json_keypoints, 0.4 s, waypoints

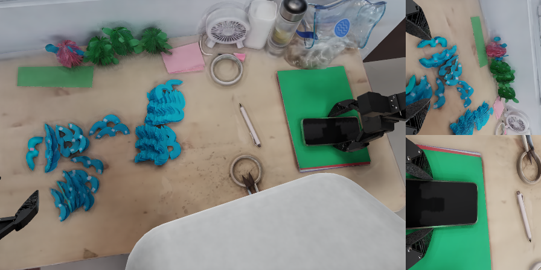R 373 -339 12, 0 50 -87, 100 0 0, 78. L 268 448 139, 75 -31 -59, -39 -92 -1, 92. Camera 151 34 920, 25 -2 -97, -6 -100 0
{"right": {"points": [373.6, -398.9, 116.3, 324.4, -339.6, 12.2, 422.0, -339.2, 12.1]}, "left": {"points": [177.8, 484.8, 209.7, 246.0, 395.8, 139.1, 289.3, 499.5, 139.7]}}

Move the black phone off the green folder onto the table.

{"right": {"points": [368.0, -379.6, 159.5, 338.6, -320.7, 55.3, 395.1, -319.8, 55.1]}}
